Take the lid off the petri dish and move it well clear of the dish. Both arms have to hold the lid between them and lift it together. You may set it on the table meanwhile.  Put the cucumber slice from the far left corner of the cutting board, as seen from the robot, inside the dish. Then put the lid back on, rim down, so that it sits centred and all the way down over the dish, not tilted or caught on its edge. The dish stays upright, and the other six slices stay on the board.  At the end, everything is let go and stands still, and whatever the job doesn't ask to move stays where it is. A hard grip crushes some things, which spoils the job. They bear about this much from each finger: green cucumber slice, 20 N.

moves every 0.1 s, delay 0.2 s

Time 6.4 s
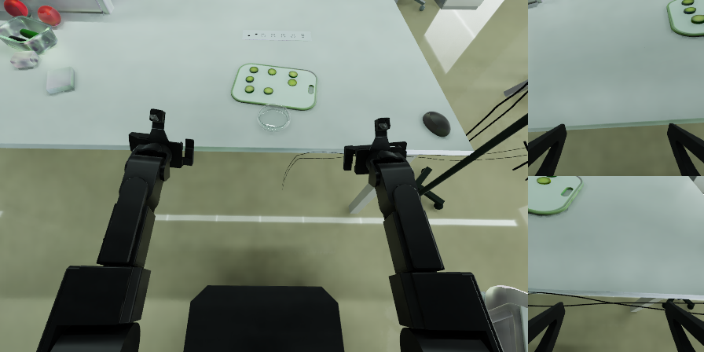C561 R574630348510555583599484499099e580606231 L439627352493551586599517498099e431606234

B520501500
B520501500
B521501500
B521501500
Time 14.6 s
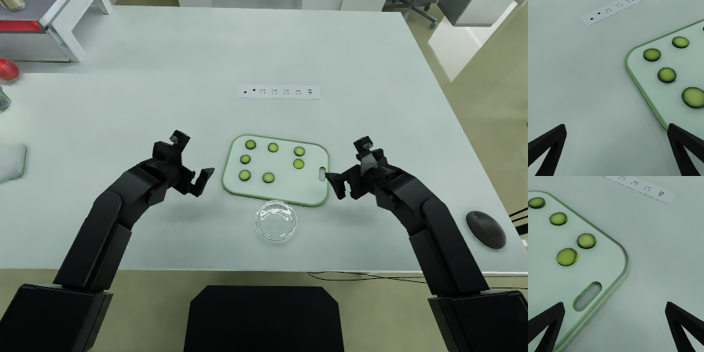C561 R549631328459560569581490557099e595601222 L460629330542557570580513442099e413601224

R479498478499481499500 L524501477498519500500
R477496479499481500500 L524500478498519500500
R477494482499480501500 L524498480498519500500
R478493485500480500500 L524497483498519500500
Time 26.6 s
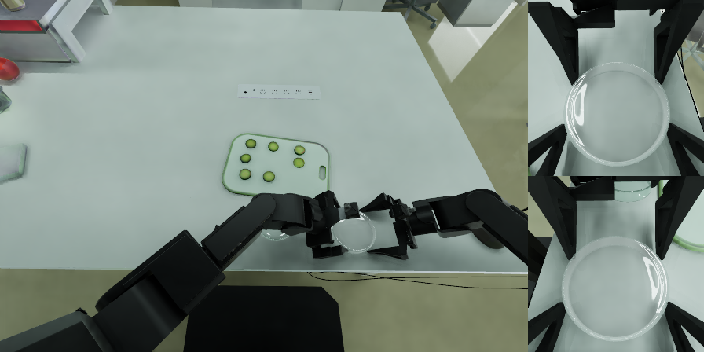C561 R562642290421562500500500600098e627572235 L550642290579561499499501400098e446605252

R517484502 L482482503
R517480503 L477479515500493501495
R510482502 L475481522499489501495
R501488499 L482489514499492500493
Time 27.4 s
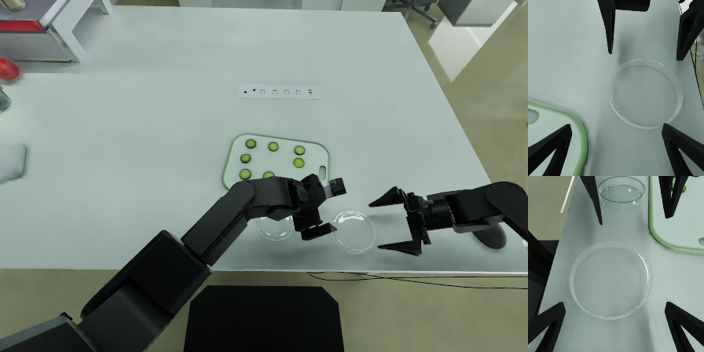C561 R566636291421561501502500600099e629569234 L538633301575565511516498401086e442605250

R502496498e505492503 L473498525498487503493
R503500495 L475498523498488502493
L475497523498488502493
R498499502 L472497526498487503493
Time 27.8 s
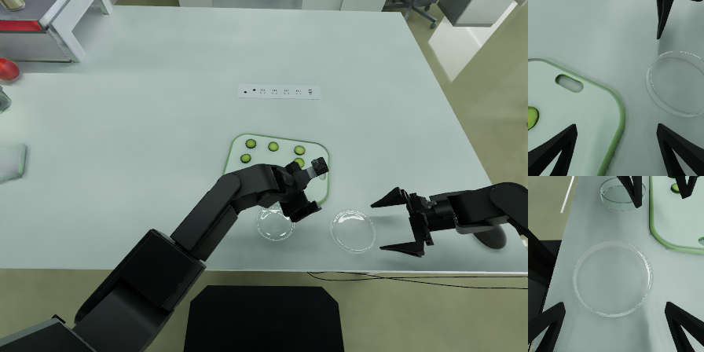C561 R567635290421561501502501600098e630567234 L530632312570568522533497406075e440605249

L474496525499488502493
L474496525499488503493
L472495529499487503493
L475493529500488502493
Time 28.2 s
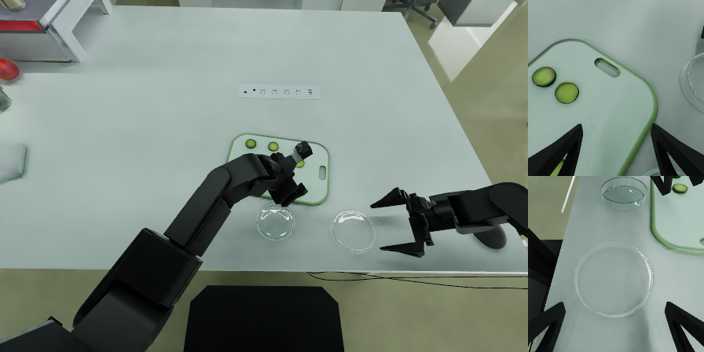C561 R567635290421561501501500600099e630567234 L521633321562572531549495413064e440605248

L475494529499488503493
L474496529498487504493
L476497528499488503500
L478498527499488502500
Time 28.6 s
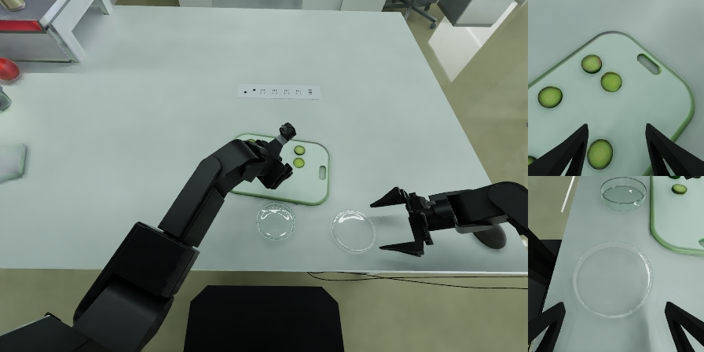C561 R567635291421561501501500600099e630567234 L510630333551576541565496424052e440604251

L477501528498487503500
L479501526498488503500
L481504525498489503500
L483507522498490502500
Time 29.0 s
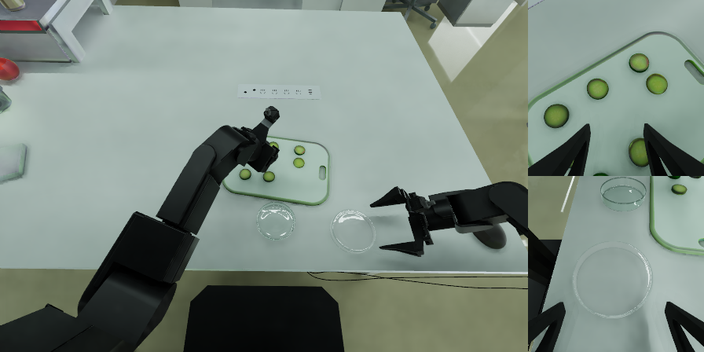C561 R567635291421561501501500600099e630567234 L502630342542578546576498435052e441604254

L484509518498492502500
L486507515499493502500
L489505512499494501500
L492504510499496501500
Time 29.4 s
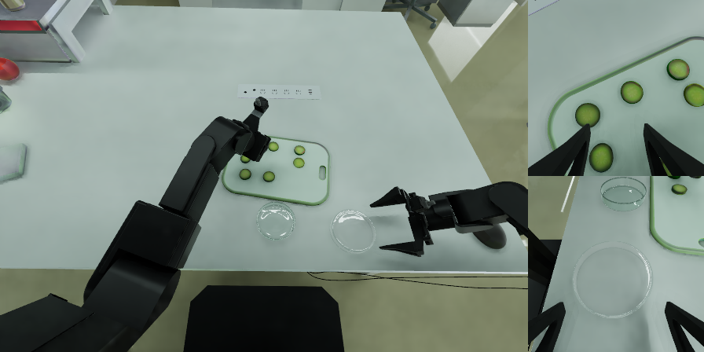C561 R567635291421561501501500600099e630567234 L496633349534580549583499444052e442602257

L493503509499496501500e497496508
L493503509499496501500
L495503506
Re502496503 L493504506499498501500
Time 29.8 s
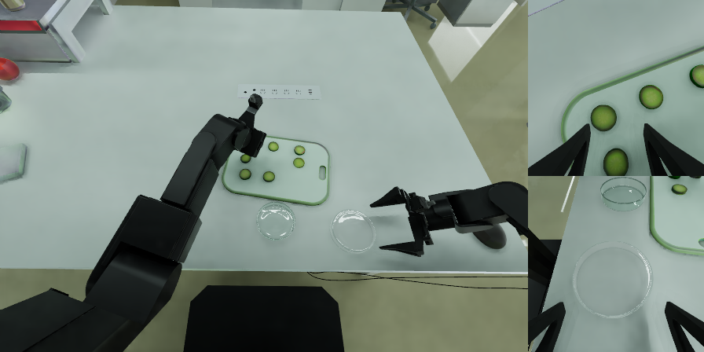C561 R567635291421561501501500600099e631567234 L494634353530581551586500449052e442601259

Re502496503 L491504506499497501500
R502499498 L492503506500497501500
L495502504
L495501502
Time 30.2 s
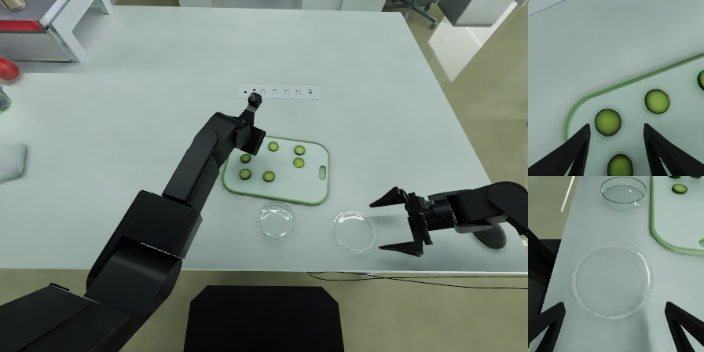C561 R567635291421562501501500600099e631566235 L493635355529581551587500451052e442601261

L495501502
L495500502
L495500502
L497500502
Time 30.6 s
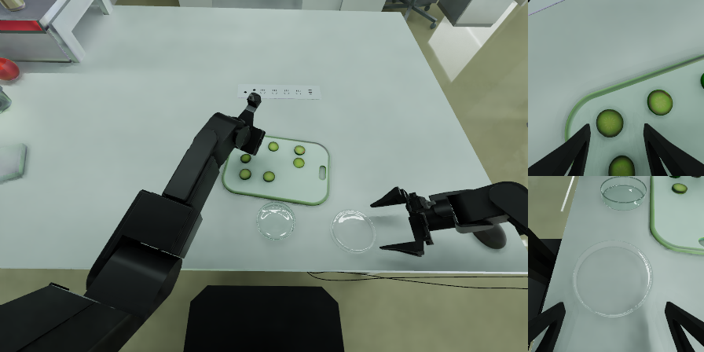C561 R567635291421562501501500600099e631566235 L493635355528581551588500452052e442601261

L497500501
L497500500
L498500500
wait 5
L498504502
L498508505
L498508503
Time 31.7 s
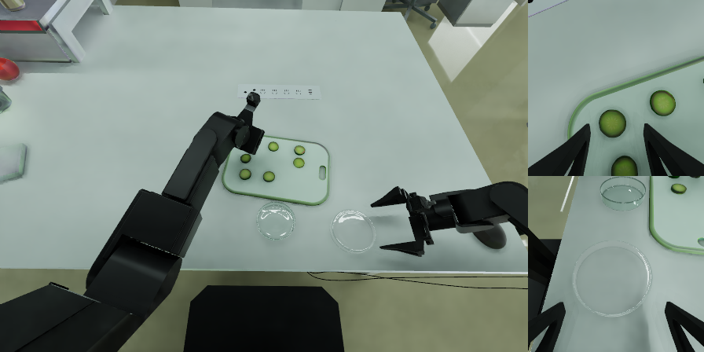C561 R567635291421562501501500600099e631566235 L492635355528581552588500452052e442601261

L498507502
L500507502
L499509502
L500506502
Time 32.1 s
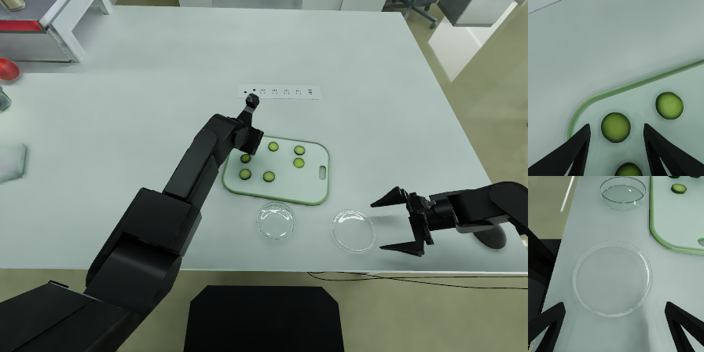C561 R567635291421562501501500600099e631566235 L491638356528581552588500453052e442600262

L501506501
L501506501
L502506500
L502504499
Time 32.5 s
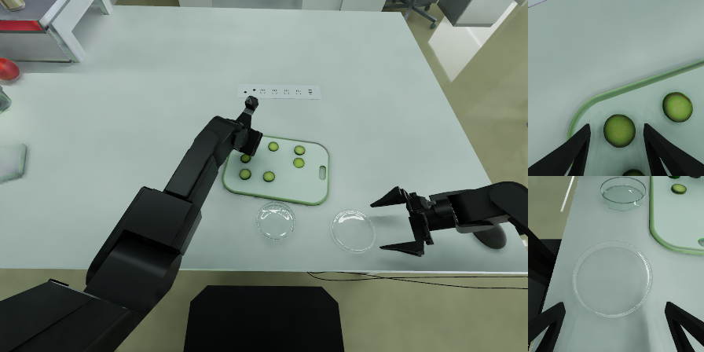C561 R567635291421562501501500600099e631566235 L491640357528581552588500453052e442600262

L502501500
L503500500
L503500500
L503500500
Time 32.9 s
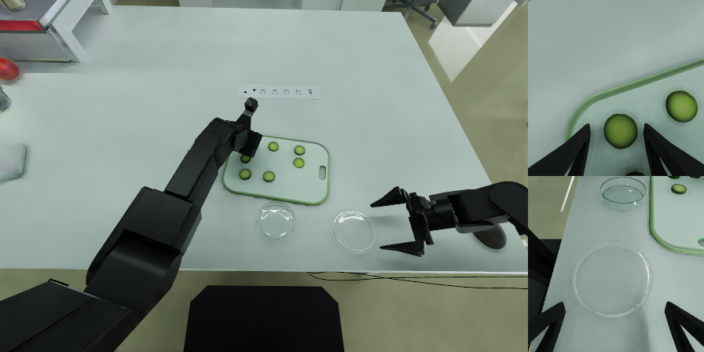C561 R567635291421562501501500600099e631566235 L491641357527581551588500453052e442600262

L503500500
L503500500
L502500499
L502500499
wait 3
L501499500500500500495
L500499500500500500495
L500499500500500500495
L500499500500500500495
L501499500500500500495
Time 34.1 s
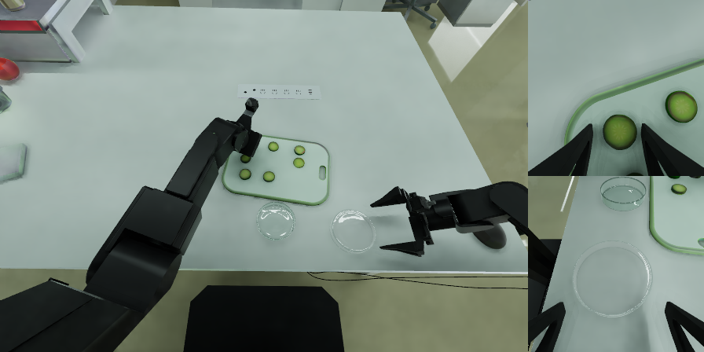C561 R567635291421562501501500600099e631566235 L491641357527581551588500453046e442600263

L500499500500500500495
L500500500500500500495
L500500500500500500495
L500500500500500500495
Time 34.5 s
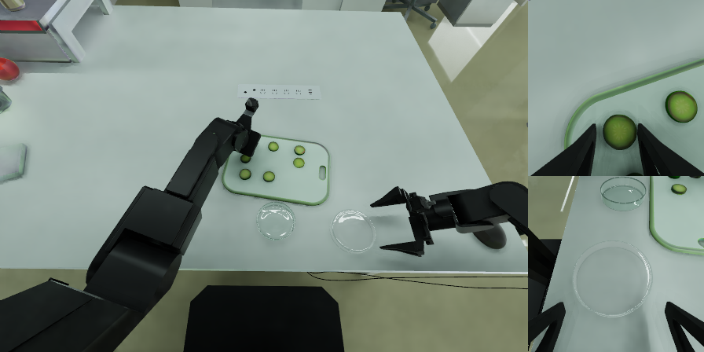C561 R567635291421562501501500600099e631566235 L491641357527581551588500453038e442600263

L500500500500500500495
L500500500500500500495
L500500500500500500495
hold
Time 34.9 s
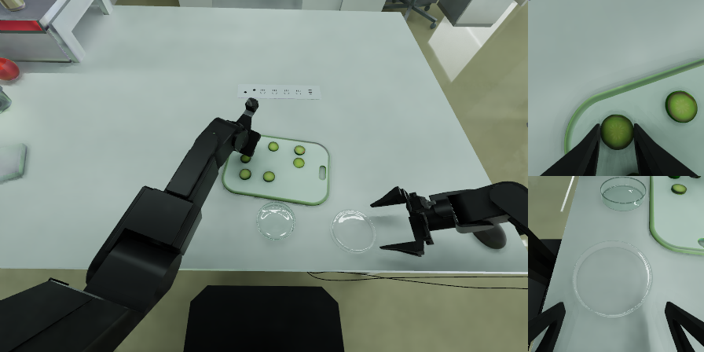C561 R567635291421562501501500600099e631566235 L491641357527581551588500453031e442600263

hold
hold
L500494500500500500508
L500489499
L505479488501504499500
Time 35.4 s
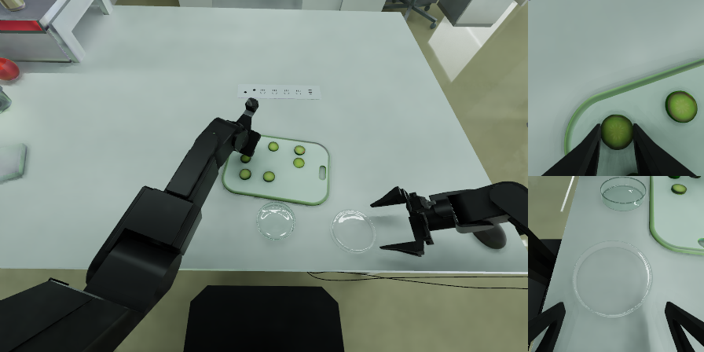C561 R567635291421562501501500600099e631566235 L491641357527582550588500453031e442600262

L509472477501507499500
L510477468501508498500
L509487463501509499500
L508492466500508499500
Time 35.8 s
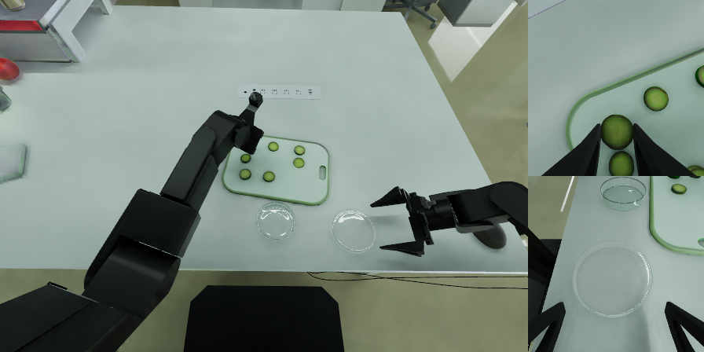C561 R567635291421562501501500600099e631566235 L494632351531582549584501446031e441601259

L509494467500508498500
L509497465501509499500
L509502462500509500500
L509503460499509499500
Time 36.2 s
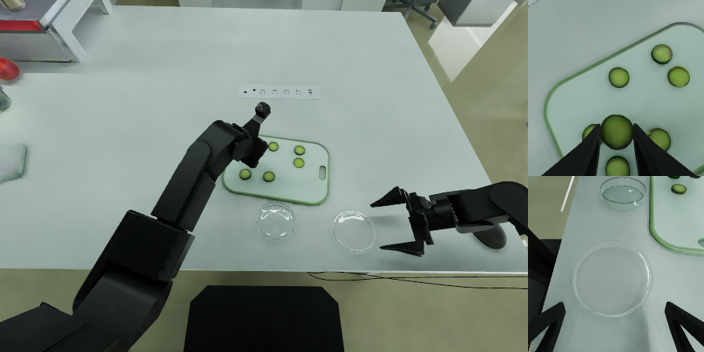C561 R567635291421562501501500600099e631566235 L498629338537581545576501436031e438604252

L511500461499510499500
L509500462500509500500
L510500462500509499500
L510501460499509499500
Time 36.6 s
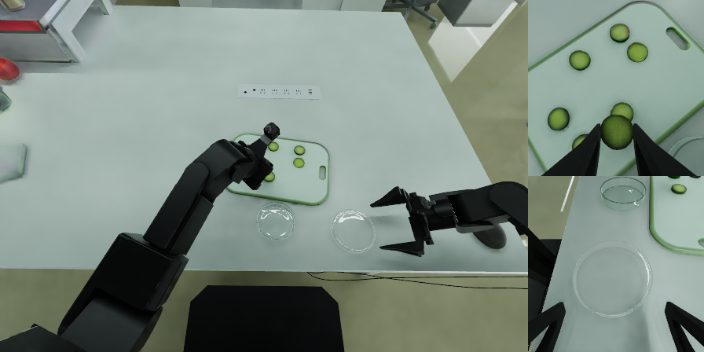C561 R567635291421562501501500600099e631566235 L502630324542582540567501426031e435606244

L509501461499509499500
L509503464499508499500
L507505469499507499500
L506506474499505499500
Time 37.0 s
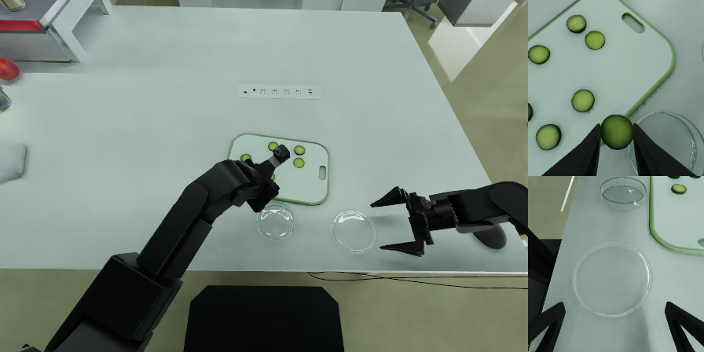C561 R567635291421562501501500600099e631566235 L506631310547582534558501418031e432606237

L503505478499504500500
L503504481499504500500
L500503488
L499504490
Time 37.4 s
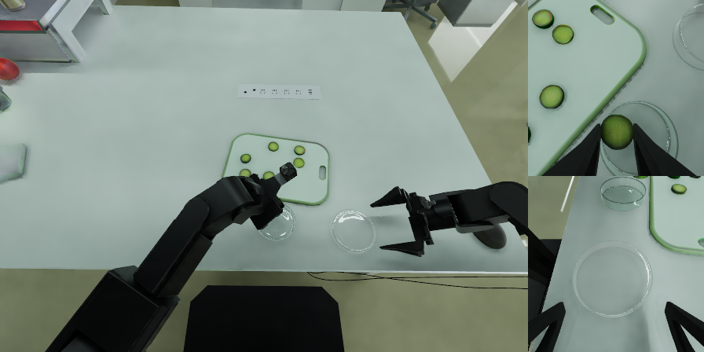C561 R567635291421562501501500600099e631566235 L509632303550581530552500415031e431607233

L499504489
L500505487500501500500
L500505488500502500500
L499506489
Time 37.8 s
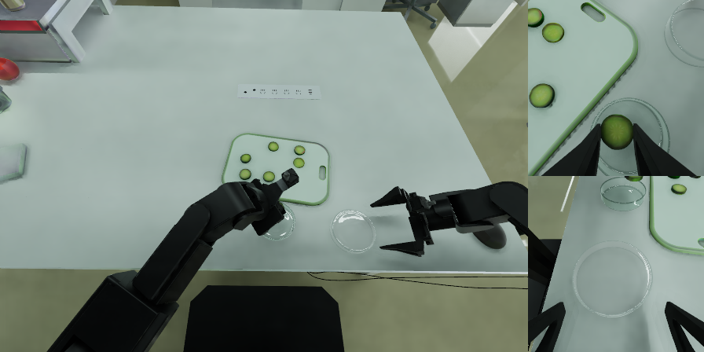C561 R567635291421562501501500600099e631566235 L510633300550581530551500414031e431607231

L499505489
L499505490499501501500
L499503493
L498502496
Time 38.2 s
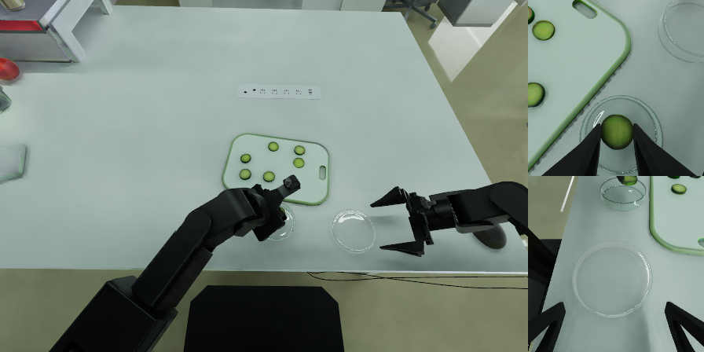C561 R567635291421562501501500600099e631566235 L511634298550581529550500413031e431607230

L498501497
L498501496
L498501497
L498502497
hold
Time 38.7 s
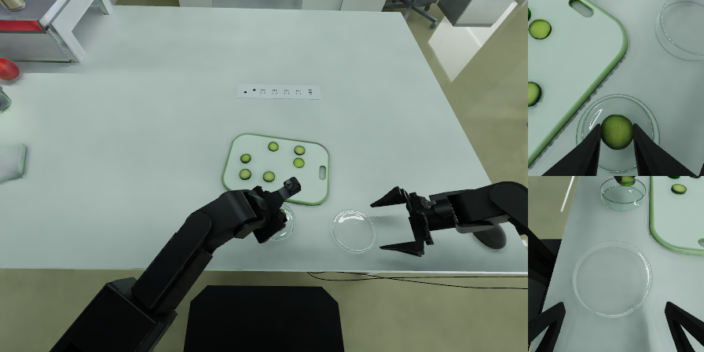C561 R567635291421562501501500600099e631566235 L510634297550581529550500413031e430607229

hold
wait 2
L500506500
L500512500
L499518499
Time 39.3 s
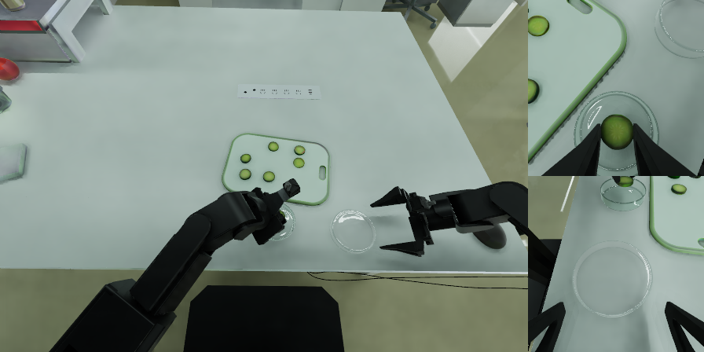C561 R567635291421562501501500600099e631566235 L511635297551581530550501413031e430607229

L498522498
L497519498
L498514498
L498509499
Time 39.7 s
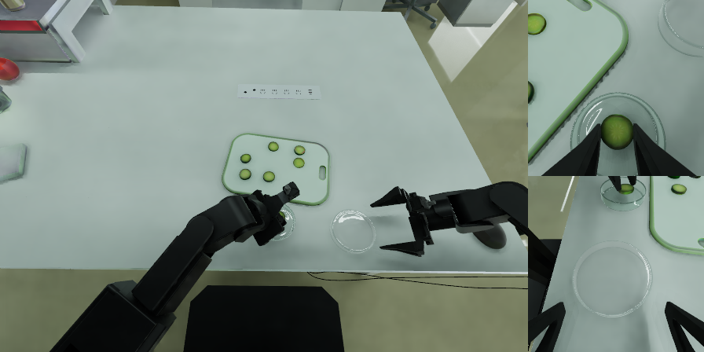C561 R567635291421562501501500600099e631566235 L511639297551581530550501413031e430607229

L499507499
L499505499498500500514
L499505499499500500514
L499505500499500500508
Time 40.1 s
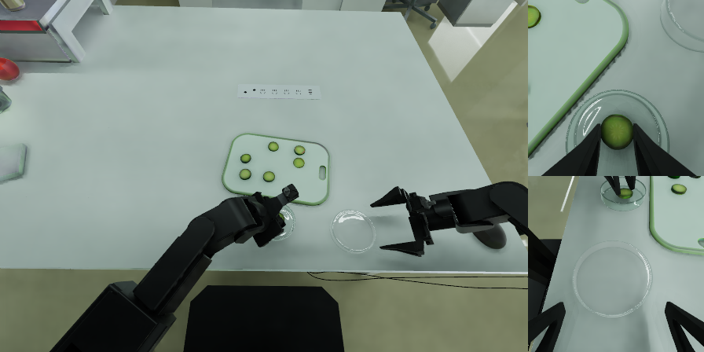C561 R567635291421562501501500600099e631566235 L511640297551581530549501413040e430607229

L498505499
L499503499
hold
L501494500
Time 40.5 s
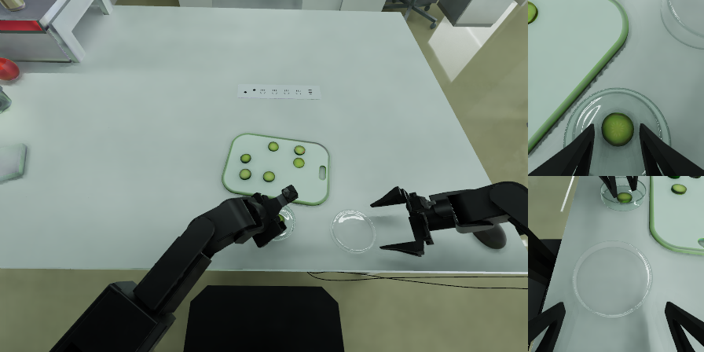C561 R567635291421562501501500600099e631566235 L510641297551581530549501413044e430607229

L501487500
L505476501501501498500
L510467502502503496500
L522471502504508493540
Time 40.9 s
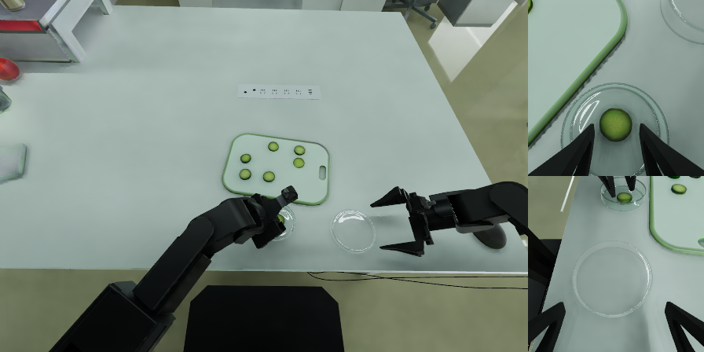C561 R567635291421562501501500600099e631566235 L510640295549583527549499413044e430607229

L531477504505512491540
L536483503504514490540
L537488502504515491521
L539495499502515491509
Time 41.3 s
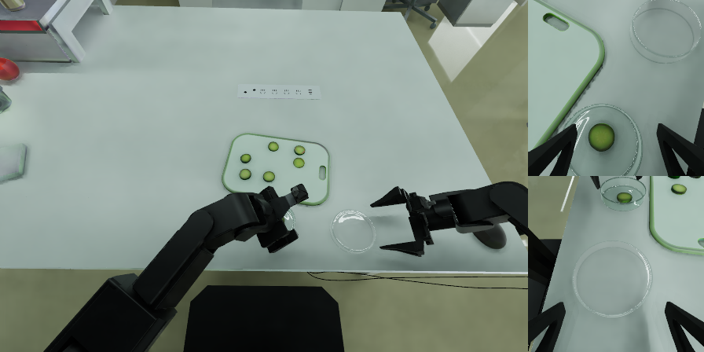C561 R567635291421562501501500600099e631566235 L519632294561576522534499406090e431606234

L539498500502513491500
L528499501501508495500
L523501500501507496500
L523499501502508495500
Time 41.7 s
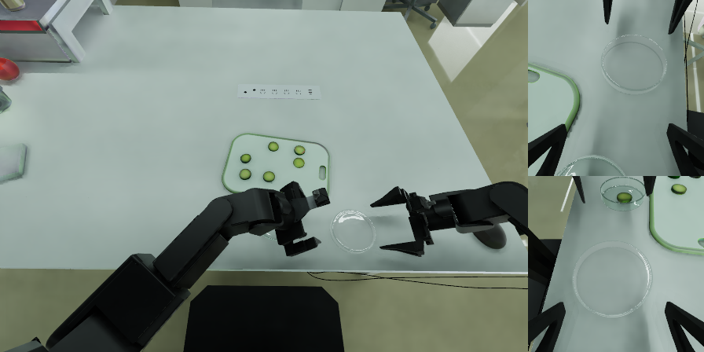C561 R567635291421562501501500600099e631566235 L531632292572569511517498401098e434606242

L522500503502507497500
L521498504502505497500
L517498503502504497500
L514497502502504498500
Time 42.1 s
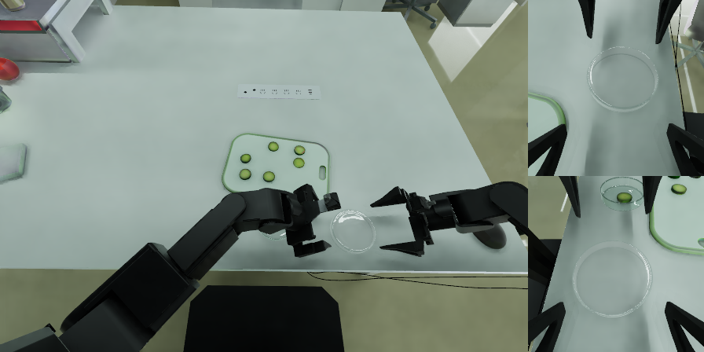C561 R567635291421562501501500600099e631566235 L538634291576564504507498400098e437605247

L513497503502504498500
L514495504502503497500
L513496504502503498500
L513496503502503498500
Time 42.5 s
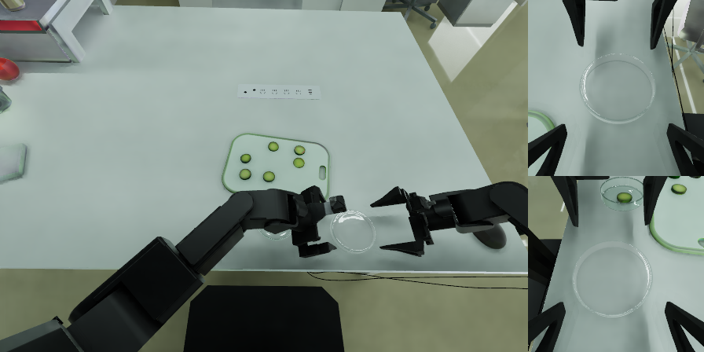C561 R567635291421562501501500600099e631566235 L541635290578563501503499400098e439605249

L512495504502502498500
L509494504
L507494503
L506493504
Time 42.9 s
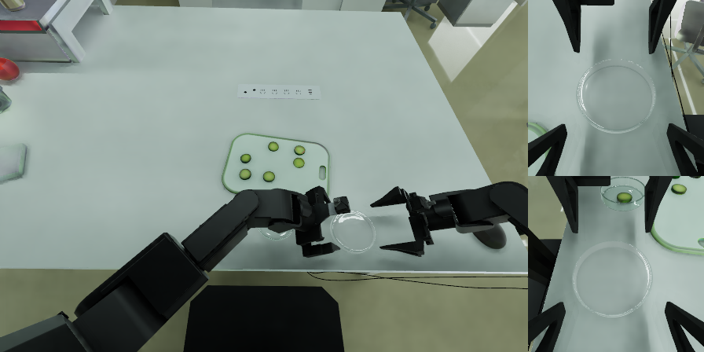C561 R567635291421562501501500600099e631566235 L543636290579562500500499400098e440605251

L506493504
L506493504
L506493504
L505495503
L503497501
hold
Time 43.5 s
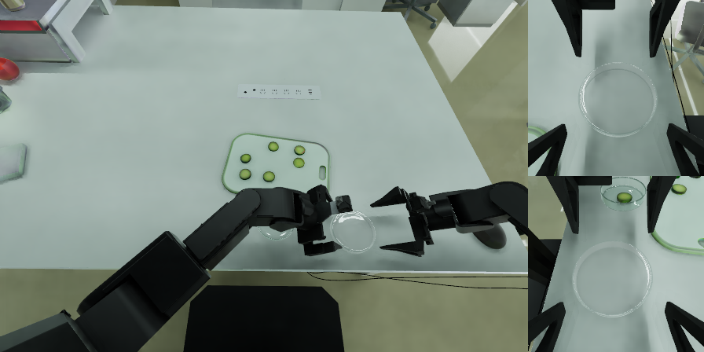C561 R567635291421562501501500600099e631566235 L544634291579561500500500400098e441605251

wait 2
R499508499 L501508499
R498514498 L502515498
R497515497 L501516497
R496515498 L502514498
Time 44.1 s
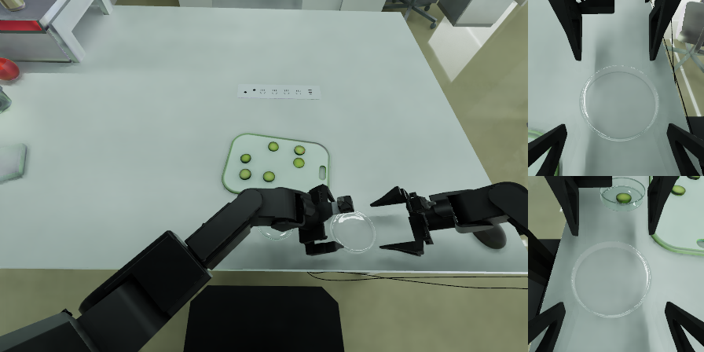C561 R567636291421562501500498600099e631567235 L545637290580560500499501400098e442605251

R493514498 L504511498
R493512498 L504509498
R493510498 L505505499
R493508498 L506503500
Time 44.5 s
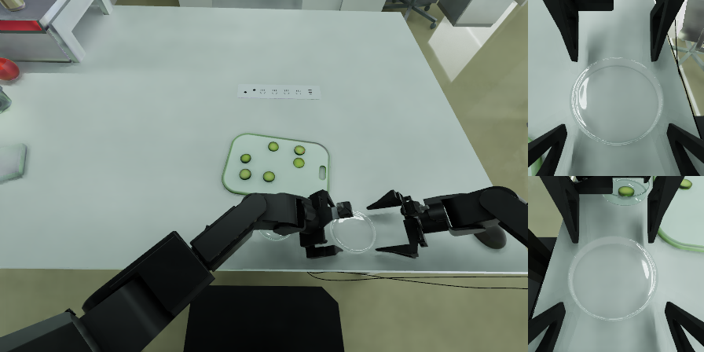C561 R565639290421562501500498600099e630568235 L546640290580561500499501400098e443605252

R492506498 L507501500
R491505498 L506501500
R490504498 L506501500
R491503498 L504501500
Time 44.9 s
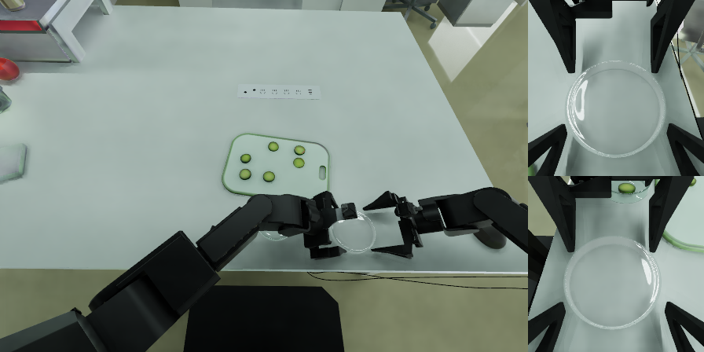C561 R564640291422563501500499600099e629569236 L549641290579561500499501400098e445605252

R493503497 L502501500
R495503497
R495503497
R495503497
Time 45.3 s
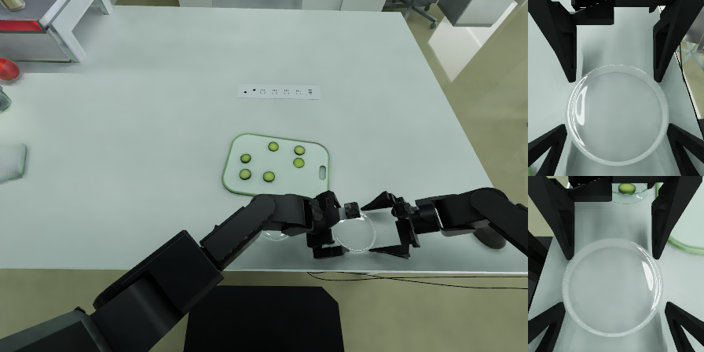C561 R563641291422563501500499600099e628570236 L550641290579561500500501400098e446605252

R496502498
hold
hold
hold
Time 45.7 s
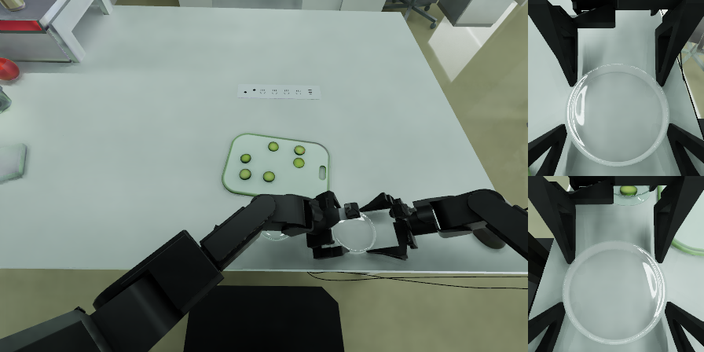C561 R562641290422562501501500600099e628571235 L550641290579561500500501400099e446605252

R499501499500500501495 L500500500499500501495
R500501500500500500495 L500500500500500500495
R500501500499499500495 L500499500500500500495
R500500500500499500506 L500500499499500500506
R500500502
R499495501 L500495500
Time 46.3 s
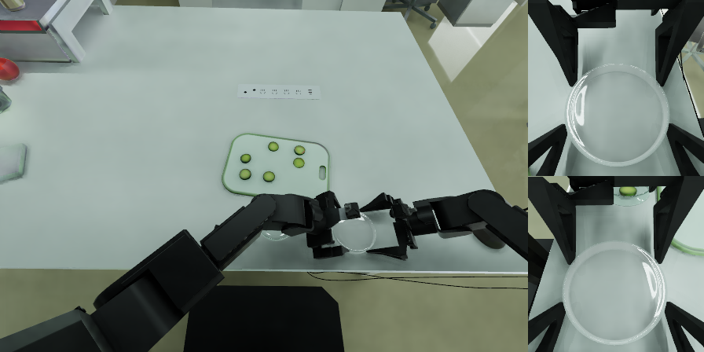C561 R562641290421562501501500600098e628571235 L550641290579561500499501400098e446605253

R499489501 L499489500
R492480502 L491479501
R484471504 L484471503
R474471504503499501500 L474470505503500497500
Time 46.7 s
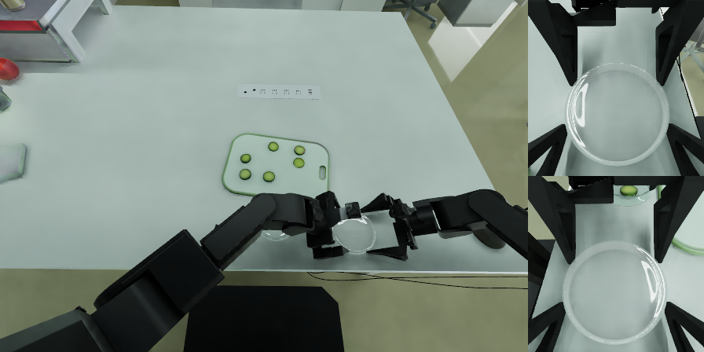C561 R560638290422563500502502600098e627571235 L548638290577563498499499400098e444605252

R467476503 L468475504502500497500
R471484501 L472483502
R471490501 L472489502
R467492502 L467492502
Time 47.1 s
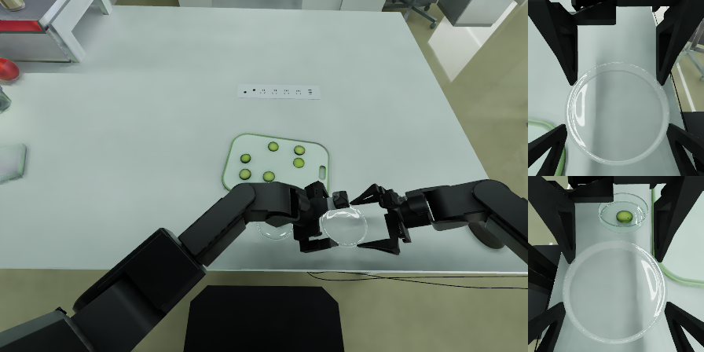C561 R550631291422563501502501600098e625574236 L538631292578562499499500400098e436603251

R463493503 L464492503
R462493504501498502500 L463492504
R463491505 L463491505
R463492505502498501500 L464492505
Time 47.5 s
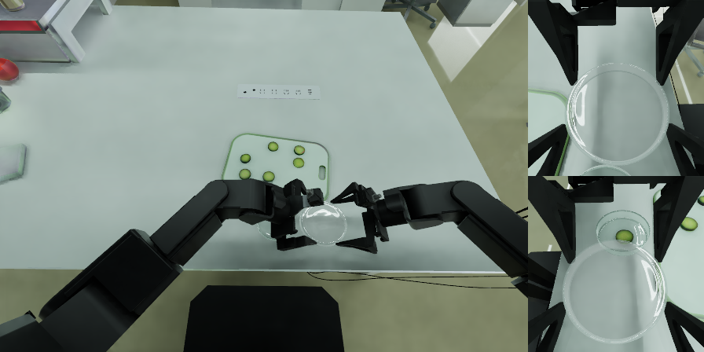C561 R538631292422563501502502600098e620580238 L526631292578562498498499400098e427602250

R463493504502498501500 L465493504
R466493504 L468493503
R469493503502498501500 L470494502
R478493502502498501500 L480493501
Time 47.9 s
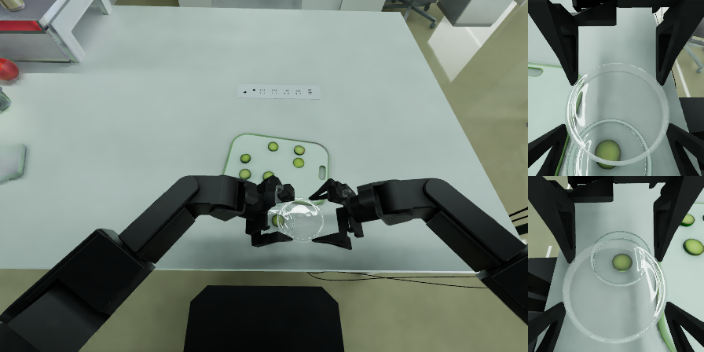C561 R525631294422563501503502600098e614585241 L513631294578562498498499400097e418598248

R484497501 L485497501
R486499502 L487500501
R485502502 L487502501
R487502501 L488504500
